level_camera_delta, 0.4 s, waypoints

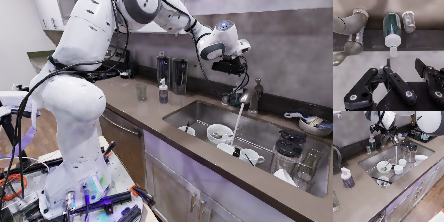R 395 242 927, 45 73 51, -73 -2 68, 55. Camera 468, 0 46 89, 100 1 0

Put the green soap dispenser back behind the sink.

R502504491499504497501
